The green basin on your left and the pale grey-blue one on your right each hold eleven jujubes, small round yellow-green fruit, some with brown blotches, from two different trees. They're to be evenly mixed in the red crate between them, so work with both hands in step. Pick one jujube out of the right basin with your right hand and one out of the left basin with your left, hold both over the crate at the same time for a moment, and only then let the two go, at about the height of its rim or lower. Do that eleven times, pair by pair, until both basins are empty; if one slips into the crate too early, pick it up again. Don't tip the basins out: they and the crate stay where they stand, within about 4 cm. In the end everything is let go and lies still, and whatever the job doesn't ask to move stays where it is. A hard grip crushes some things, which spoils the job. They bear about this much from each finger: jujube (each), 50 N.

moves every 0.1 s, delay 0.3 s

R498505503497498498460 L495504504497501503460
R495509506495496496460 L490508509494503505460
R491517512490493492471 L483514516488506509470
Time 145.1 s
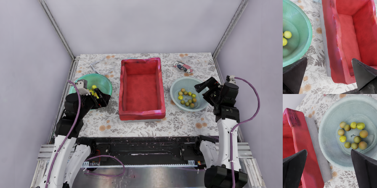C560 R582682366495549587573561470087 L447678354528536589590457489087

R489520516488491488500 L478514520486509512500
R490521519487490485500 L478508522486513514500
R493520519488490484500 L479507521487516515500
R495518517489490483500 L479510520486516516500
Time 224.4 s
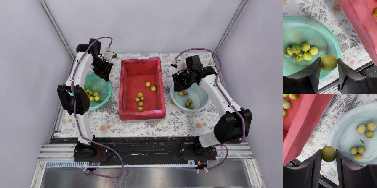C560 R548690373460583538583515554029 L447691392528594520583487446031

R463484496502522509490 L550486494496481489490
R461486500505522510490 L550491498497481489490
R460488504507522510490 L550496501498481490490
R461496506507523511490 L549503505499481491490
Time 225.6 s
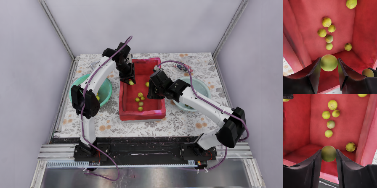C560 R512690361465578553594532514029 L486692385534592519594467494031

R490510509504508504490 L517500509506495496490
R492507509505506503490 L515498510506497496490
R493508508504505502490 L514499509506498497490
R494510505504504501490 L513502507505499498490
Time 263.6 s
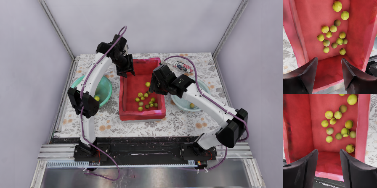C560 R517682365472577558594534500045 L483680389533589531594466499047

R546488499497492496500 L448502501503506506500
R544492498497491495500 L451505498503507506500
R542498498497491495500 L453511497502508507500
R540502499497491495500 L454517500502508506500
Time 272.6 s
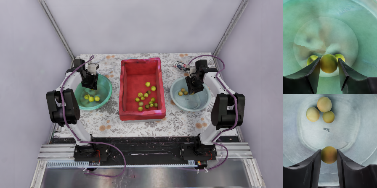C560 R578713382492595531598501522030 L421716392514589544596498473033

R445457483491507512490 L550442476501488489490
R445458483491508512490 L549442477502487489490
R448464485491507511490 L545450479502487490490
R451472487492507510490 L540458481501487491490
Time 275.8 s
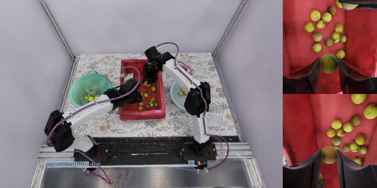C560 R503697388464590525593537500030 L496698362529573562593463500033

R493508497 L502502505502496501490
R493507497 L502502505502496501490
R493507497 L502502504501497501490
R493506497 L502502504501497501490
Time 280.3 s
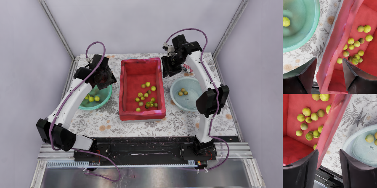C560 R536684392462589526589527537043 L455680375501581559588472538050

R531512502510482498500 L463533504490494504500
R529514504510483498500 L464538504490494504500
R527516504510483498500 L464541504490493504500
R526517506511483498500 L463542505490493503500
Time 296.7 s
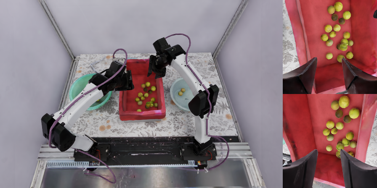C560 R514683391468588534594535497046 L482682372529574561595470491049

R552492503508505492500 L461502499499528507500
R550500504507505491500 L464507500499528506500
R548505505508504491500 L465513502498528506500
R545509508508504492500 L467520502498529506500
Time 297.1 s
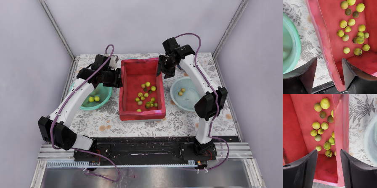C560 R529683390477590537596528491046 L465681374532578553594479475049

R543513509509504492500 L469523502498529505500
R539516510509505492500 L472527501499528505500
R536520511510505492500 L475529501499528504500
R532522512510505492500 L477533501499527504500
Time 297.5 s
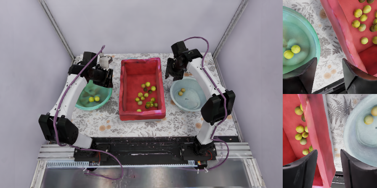C560 R542688389486591539597520486046 L451685377535582545589485458049

R531523513510505492500 L477538499498527504500
R530523515510505492500 L477542498497526504500
R531522515510505492500 L477544497497526503500
R530523515510506492500 L478544497497526503500
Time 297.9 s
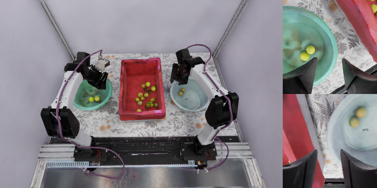C560 R552698388495591542597514482046 L441692379536585538580493440049

R530523515511506492500 L478544497497525502500
R522512515510504494500 L488532496498520500500
R520510515510504494500 L491530496498518499500
R518507516510504494500 L494528496499517499500
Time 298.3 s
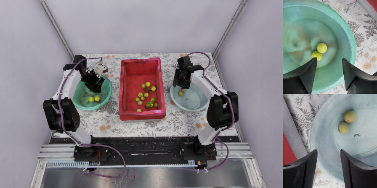C560 R559710389503590544597507477046 L431704381536589529567497426049

R518511513508504494500 L493530497498515499500
R516507510506503495500 L495526495497511498500
R514505511506503496500 L498524494497509498500
R512506510505502496500 L499521493498507497500
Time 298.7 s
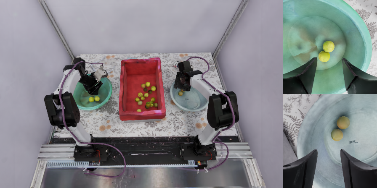C560 R563717390509588548597504475046 L427711382536590523555500416049

R512509508504502496500 L500521493498506497500
R511508507503502496500 L499521492497505497500
R511508507502502497500 L499520493497504497500
R511509507502502497500 L499518492496504497500
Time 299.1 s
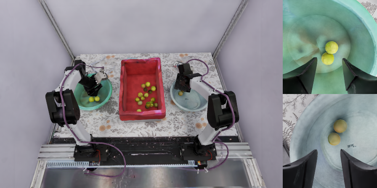C560 R564719391511586550596503473046 L425716382536591521548501412049

R511511506501502497500 L499518492496504497500
R511513505501502496500 L499519491496504497500
R510511505500502497500 L500516491496503497500
R510508505500501497500 L501513490496502497500
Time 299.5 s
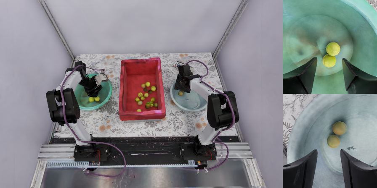C560 R565721391512584552596503472046 L424720383536591520545502411049

R509505505 L501510490496501497500
R509504504 L502510489496501496500
R509505504 L502510489495501496500
R509505504500501497500 L502510488495501496500
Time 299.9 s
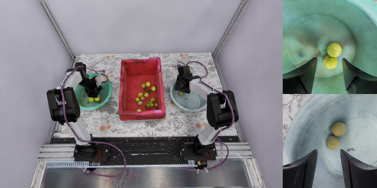C560 R565723391513584552596503472046 L424722383536591520544502410049

R508505503 L502507490496501496500
R505503502 L504505491497501496500
R502501501 L505502494498501497500
L505500497499501497500
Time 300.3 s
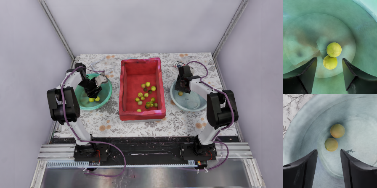C560 R567724392514584552596502471046 L423723382536592519544501410049

L504499499
L503499499
hold
hold
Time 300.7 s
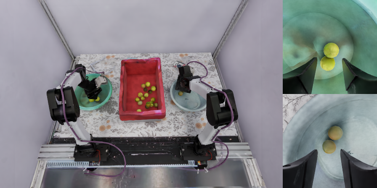C560 R568724393516584553596500471046 L424724381538591517543499410049

hold
hold
hold
R500503499 L500502501
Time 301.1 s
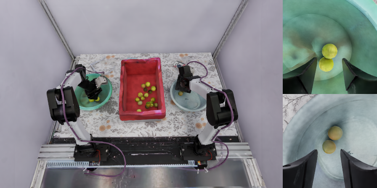C560 R568724393516584553596500471046 L424724381539591516543498410049

R500506499 L500505501
R500509500 L501508501
R500509501 L501511501
R500508502 L502512501
R500505503 L502510503
R499505503 L501509504
R499506503 L501510504
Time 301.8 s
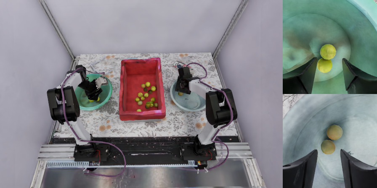C560 R568727392516584551596499471046 L424726380539591515543496410049

R500508503 L500511503
R500508502 L501512503
R499508503 L500512504
R499507503 L501511504
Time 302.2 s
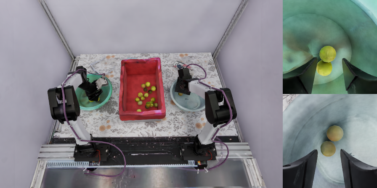C560 R568729392516584552596500471046 L424728380539591515543496410049

R499507504 L500511504
R499508503 L501511504
R499508503 L501511504
R499507503 L501511504
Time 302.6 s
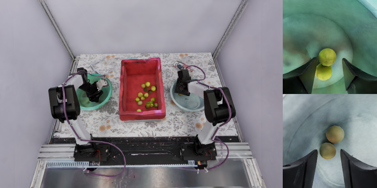C560 R568732392516584551596499471046 L425731379539591515543496410049

R499504503 L501508504
R499501503 L501505504
R499499503 L500503504
R499498503 L501502503
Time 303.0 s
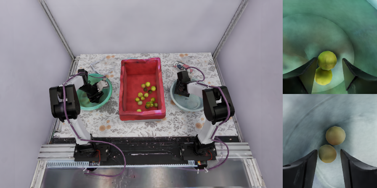C560 R568735392516584551596499471046 L425734379539591515543496410049

R500498502 L501502502
R500499502 L501502502
R500499501
hold
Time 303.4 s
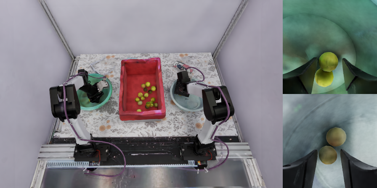C560 R568736392516584552596500471046 L424735380539591516543497410049

hold
hold
hold
hold
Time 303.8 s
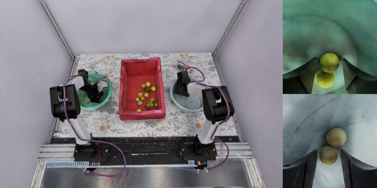C560 R568735392516584552596500471046 L425735381539591517543498410049

hold
R499499500500500501473 L499500499499499501474
R499499500500500501473 L499500499500500501474
R499499500500500501481 L499500499500500501481
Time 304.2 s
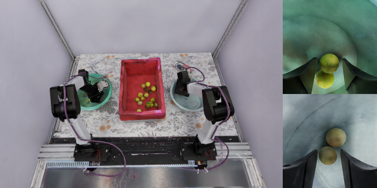C560 R568735392516584552596500471046 L425735381539591517543498410049

R499499500500500501488 L499500499500500501488
R499499500500500501488 L498500500500500501488
R499499500500500501488 L498500500500500501488
hold
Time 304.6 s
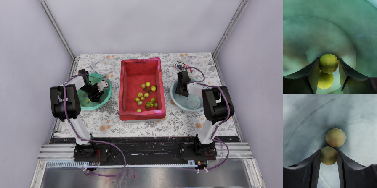C560 R568735392516584552596500471032 L425735380539591516543497410034

hold
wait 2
R500486497 L502487501
R501473495 L505474501
R498450491501499501490 L512452503499495499490
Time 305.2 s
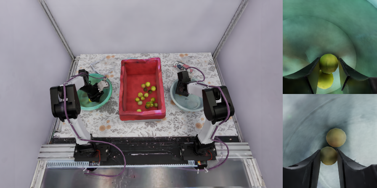C560 R568736392515584552596501471032 L425735380539591516543497410034

R493428491503498503490 L518431506498490498490
R484415492505496506490 L525416509498483496490
R485437493503496505490 L520433505499485496490
R480446486500495506490 L523438497495481494490
R470453482498494507490 L528442492491478493490
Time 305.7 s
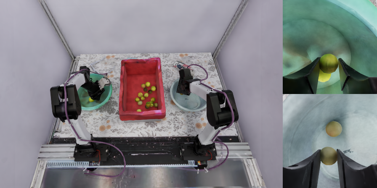C560 R568724390514584553596502472032 L428727382538591515546495411034

R459443481498492508490 L536432496491474492490
R451431484502492510490 L543425501492472492490
R449427483504493510490 L544427498491470492490
R455445480502495509490 L541440495489472492490
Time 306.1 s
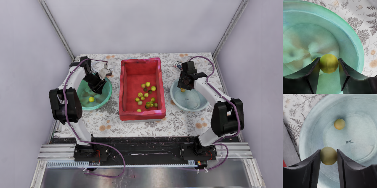C560 R563707389507583556597508476032 L435710383538591517560490421034

R460462478500496507490 L539454494488474493490
R469476480499497506490 L533471493488478494490
R467481481499498505490 L534479495489479495490
R462480482501497506490 L536479498491479495490
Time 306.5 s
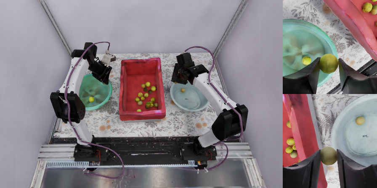C560 R548687386494580560597518485032 L448689386538589524576484437034

R456481482503497507490 L541480502493479495490
R454485482504497507490 L545483504494479494490
R457490482504498507490 L546491505494479494490
R458493484505499507490 L546496506494479494490
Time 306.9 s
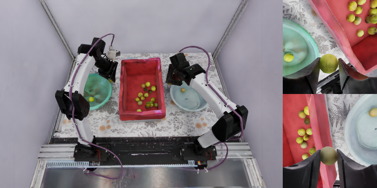C560 R538684380488580558597523489032 L459684385537590521585476453034

R459499486506500507490 L544502508495478494490
R459506488507500507490 L544505512497478494490
R462514489507500507490 L542510514499478493490
R463516492507500508490 L541517515499478493490
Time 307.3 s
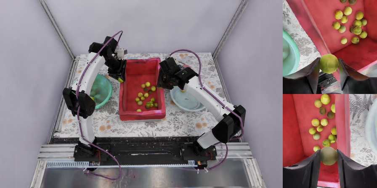C560 R524683374480580557596528494032 L473684385536591519591470470034

R467516495508500508490 L536524514498480494490
R470512498508500508490 L531522515499482494490
R473509500508500508490 L527517516501485494490
R480502503507501507490 L519510515502489495490
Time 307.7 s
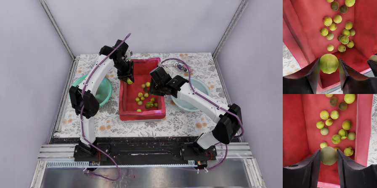C560 R514691367475578557595532498032 L485689385535592520594467489034

R483501504506502505490 L516507514503493496490
R485501503505502503490 L515506512504496497490
R485505501504502502490 L514507510504497498490
R487509499503501501490 L514508508503498498490
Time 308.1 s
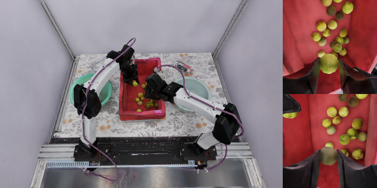C560 R508696366470575559593536500032 L491696386534591522594465501034

R489512500 L513506508503499498490
R490511500 L511505509503499498490
R490510501 L510505509503499498490
R489509500 L510506508503499498490
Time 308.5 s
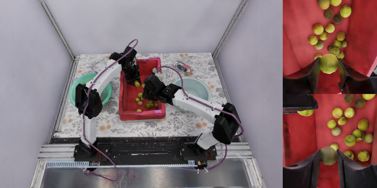C560 R505696365468573560592539501032 L494698387534591523593464503034

R492508500 L509504507503499498490
R494507501 L507502507503500498490
R496505501 L506500507503500498490
R496504502 L505499507503500498490
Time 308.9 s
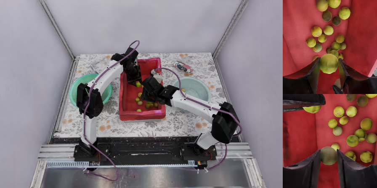C560 R503698365468573560592539501032 L496700387534591524593464504034

R496504502 L504499506
R497504501 L504499506
R497504501 L504499505
R499503501 L503499504
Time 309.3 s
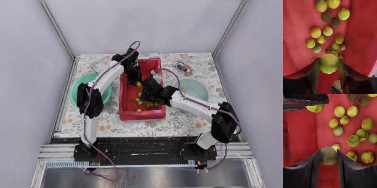C560 R502699365468573561592540501032 L497701388534591524593464503034

R499501501 L502499502
hold
hold
hold
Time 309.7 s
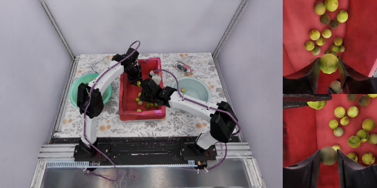C560 R501700365469572562592539501032 L497701389535590526593463503034

hold
R500500499500500500515 L500499500500500500517
R500500499500500500515 L500499500500500500517
R500500499500500500513 L500499500500500500515
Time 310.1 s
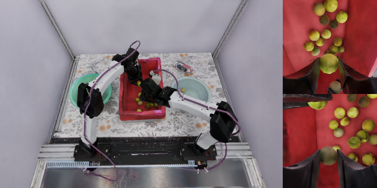C560 R501700365469572562592539500032 L497701389536590526593463503034

hold
hold
hold
hold
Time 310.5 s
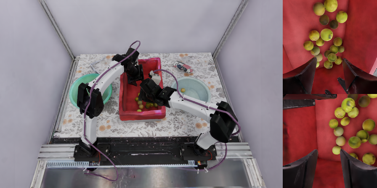C560 R501700365469572562592539500046 L497701389536590526593463503050

R507489503 L493488499
R513478506 L487477498
R525460512499499498500 L473458497501500502500
R535441516499498496500 L462442496502500504500
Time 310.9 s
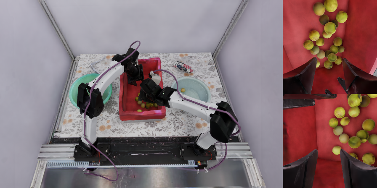C560 R501700365469572562592539500046 L497701389536590526593463503050

R540437518500496496500 L451445496503500506500
R543446513499495494500 L445456492502500507500
R534470500497494494500 L454477488499501508500
R534483500496493493500 L454483485500501508500
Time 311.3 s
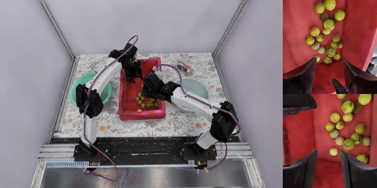C560 R506692370472573563593537498046 L494690390535589528593463503050

R536488502496493494500 L453480488503502506500
R542486508497493494500 L447480489505502506500
R544482513499494495500 L441483489505501507500
R541482512500492496500 L441491489504501507500
